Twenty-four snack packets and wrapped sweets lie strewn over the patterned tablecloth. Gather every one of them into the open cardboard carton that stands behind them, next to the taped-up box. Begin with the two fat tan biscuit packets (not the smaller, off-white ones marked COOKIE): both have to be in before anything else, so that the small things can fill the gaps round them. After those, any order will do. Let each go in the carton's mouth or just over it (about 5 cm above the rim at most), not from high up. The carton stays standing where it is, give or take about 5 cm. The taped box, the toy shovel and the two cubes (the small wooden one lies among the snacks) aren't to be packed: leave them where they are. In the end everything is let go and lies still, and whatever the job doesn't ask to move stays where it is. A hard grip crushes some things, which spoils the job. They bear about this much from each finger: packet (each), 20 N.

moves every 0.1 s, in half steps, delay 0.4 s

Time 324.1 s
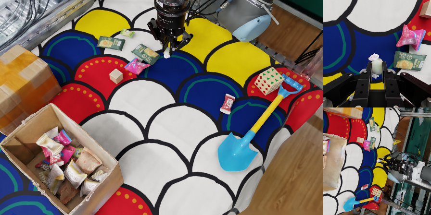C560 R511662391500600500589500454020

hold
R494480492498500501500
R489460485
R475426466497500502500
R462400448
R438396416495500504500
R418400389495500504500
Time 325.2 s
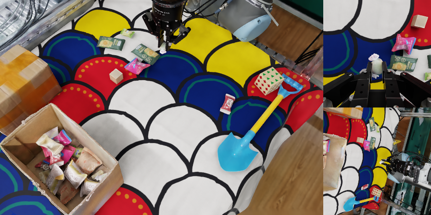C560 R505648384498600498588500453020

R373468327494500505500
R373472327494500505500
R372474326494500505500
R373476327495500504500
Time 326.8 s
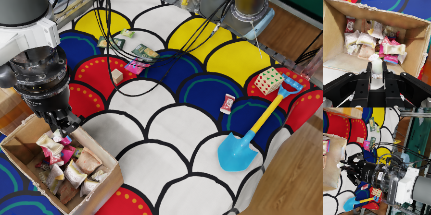C560 R450640310492599489588502453020

R499516496500500500540
R500510497500498500530
R502508499500498500516
R502508499500498500516
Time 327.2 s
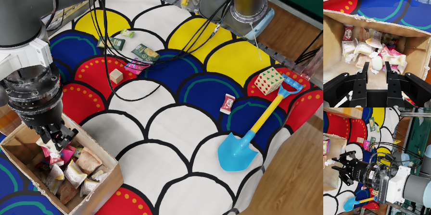C560 R447643307491599488588502453044

R502506499500500500507
hold
hold
hold
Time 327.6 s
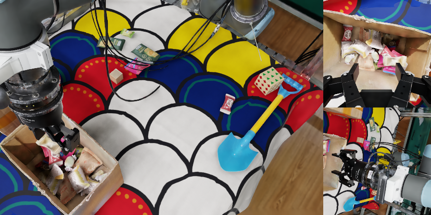C560 R447644306491599488588502453074

hold
hold
R501482514500508497500
R503466528500514497500
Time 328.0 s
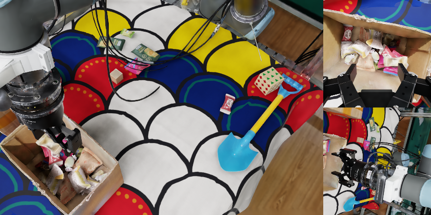C560 R447645306491599488588502453075

R507454567501528494500
R509442597500540493500
R515456643501550492500
R522474675502556489500
R525500697502558489500
R528518710502560489500
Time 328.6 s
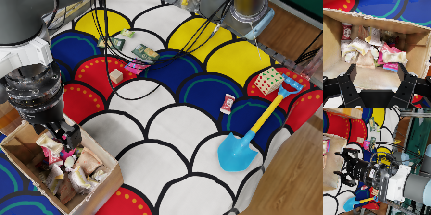C560 R448641311491599488585501447075

R527538713501560492500
R528550715501562492500
R528558715501562492500
R528562715501562492500
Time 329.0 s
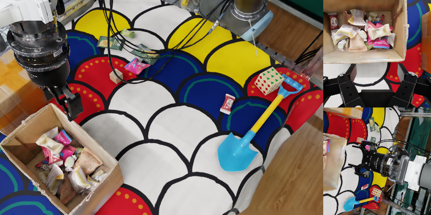C560 R450639332494599491570498428075

R528564715504562492500
R527566713504562492500
R527566713504562492500
R527566713504562492500
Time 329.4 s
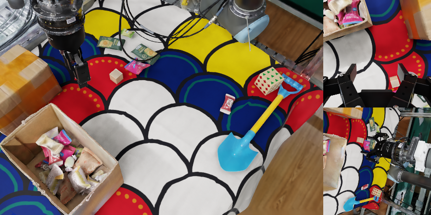C560 R453645358495600493549497413075

R527568713504560495500
R529572712504560495500
R526576691504560495500
R524580671505562496500
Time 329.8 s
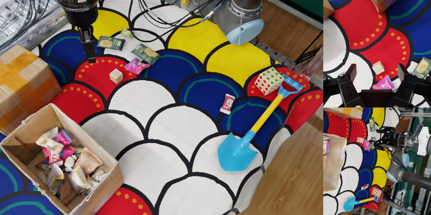C560 R456653384497600496525497403075

R519576630505552496500
R513572595505544496500
R509552560503530498500
R505534534502518499500
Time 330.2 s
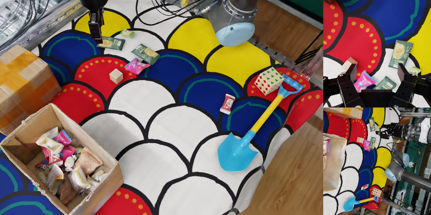C560 R459661408499600498500498400075

R503518518502510499500
R502508509
R501502504
hold
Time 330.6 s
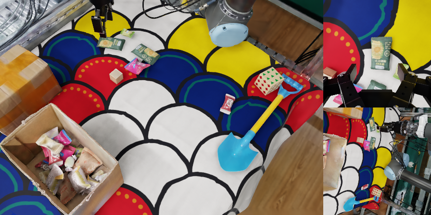C560 R461669419500600500482500402075

hold
hold
hold
R500522500
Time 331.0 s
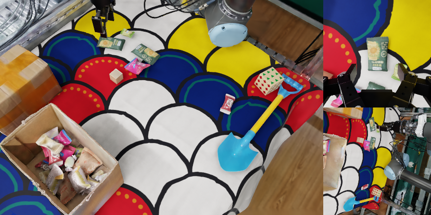C560 R461670420500600500480500402075

R500544500
R500572500
R500592500
R500592500
R500586500
R500566500
R500548500
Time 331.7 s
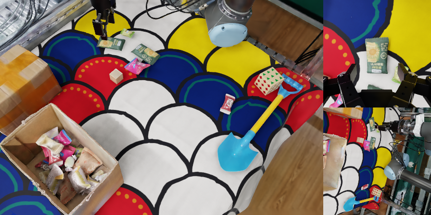C560 R461676420500600500480501402075

R500530500498500501481
R500518500498500501481
R499510498498500501475
R499504498498500501475
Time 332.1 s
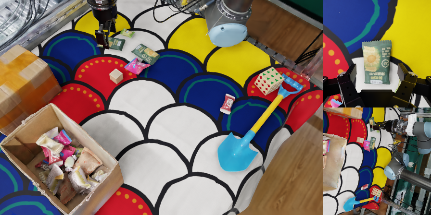C560 R461686420501600500480501402075

R499502498500500500486
R499500498500498500494
R500484497
R503466498
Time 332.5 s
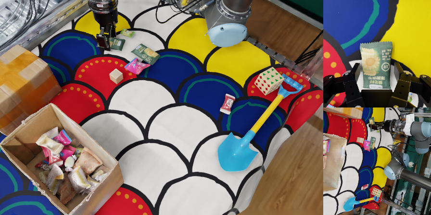C560 R461688420500600500480500402054

R502434496
R498406494
R497378492
R498360491
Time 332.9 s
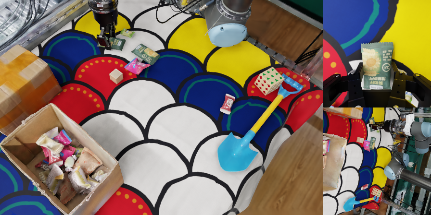C560 R461687421500600500480500402050

R498366491
R500378493
R501412494
R499440496
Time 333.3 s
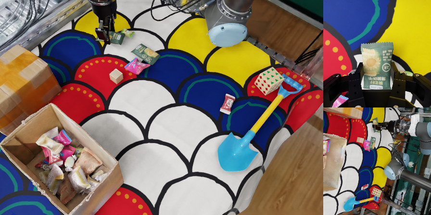C560 R461676420500600500481500402050

R500464497
R500480497
R499488498
R499492498
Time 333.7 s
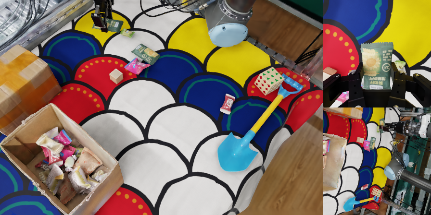C560 R461663419500600500481500402050

R499494498
hold
hold
hold
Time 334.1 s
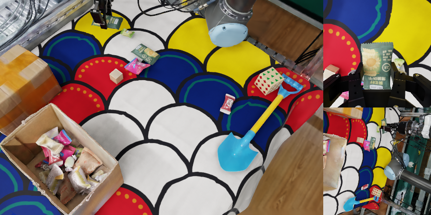C560 R461661419500600500481500402050

hold
hold
R499482498498502501500
R498462497
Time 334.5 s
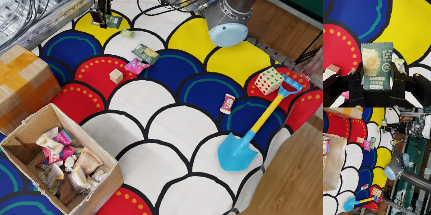C560 R461660419500600500481500402050

R497420490495502504500
R497384485495502504500
R492354459495500504500
R487336435495500504500
R481358390495500504500
R474386353495500504500
R469424322495500504500
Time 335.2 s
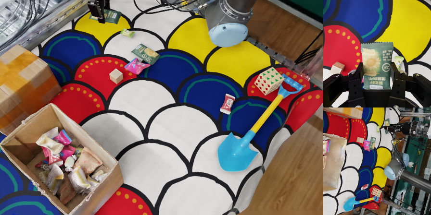C560 R460650417499600498480498402050

R465456303495500504500
R462478290
R462490285495500504500
R461496281495500504500
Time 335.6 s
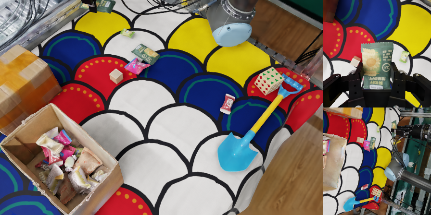C560 R458634404497600496480496402050

R461500281495500504500
R461502281495500504500
R461502281495500504500
R459504282495500504500
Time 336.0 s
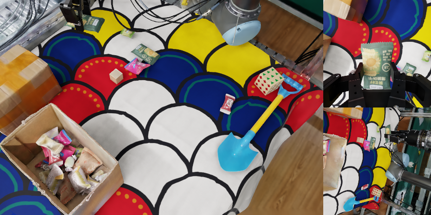C560 R453630379496600494480494402050

R459506282495500504500
R459520282495500504500
R459534285495500504500
R467556316
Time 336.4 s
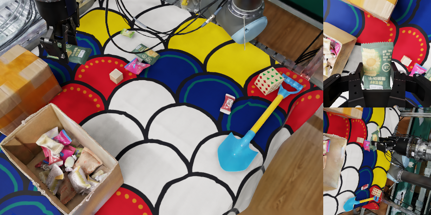C560 R448630352494600492480491402050

R472574347495500504500
R480576388
R486572423
R491558454497500502515
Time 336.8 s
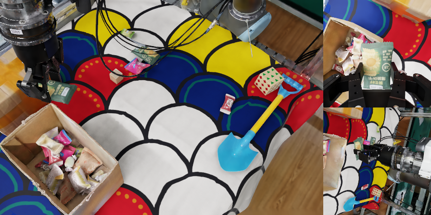C560 R443633324493599490481489403050

R494544475498500501515
R496534488500500500515
R498522494500500500515
R499516498
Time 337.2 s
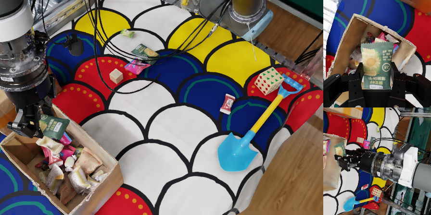C560 R441640314491599488481487403050

R500510500
R500508500
R500506500
R500506500
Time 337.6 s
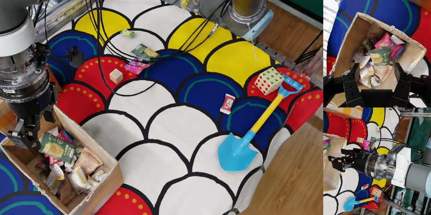C560 R441643312491599488481486403065

R500504500
hold
hold
hold
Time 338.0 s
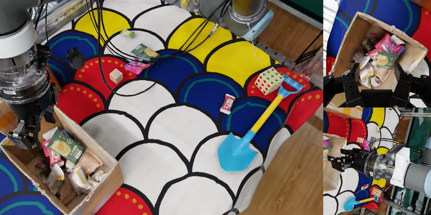C560 R441644312491599488481486403065

hold
hold
hold
R507480502501494502500
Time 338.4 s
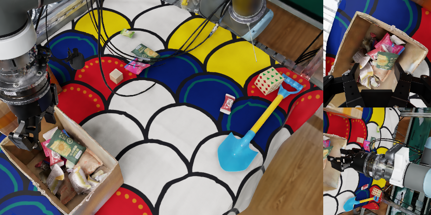C560 R441645312491599488481487403065

R515460507504488502500
R539432516506476501490
R563406525507466502490
R606410544507458502490
R644424558507452502490
R672448569507450502500
R693470577507450502500
R702484583508448501500
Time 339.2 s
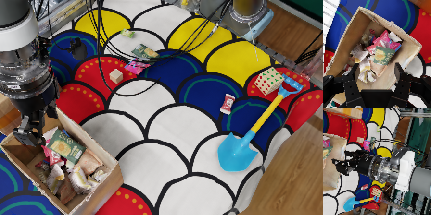C560 R446637314492599490491489401057

R706492585508448501500
R707496586506448501500
R709498585506448501500
R709498585506450501500
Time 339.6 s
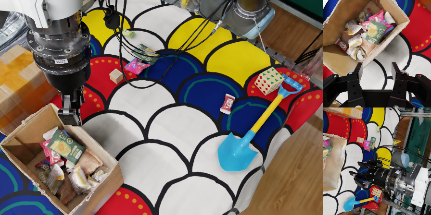C560 R467631322493599491512492401055

R709498585506450501500
R710500587507450500500
R708500588507448500500
R708500588507448500500
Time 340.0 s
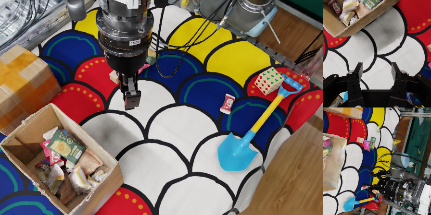C560 R492631332494600493533495406055

R708500588507448500500
R707508586506448498500
R705516587506448498500
R684558578504448499500
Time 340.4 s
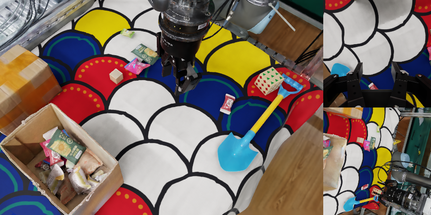C560 R517631342496600495552498415055

R664596571504448499500
R623642553504448499500
R587676538503448498500
R556682526505448496500
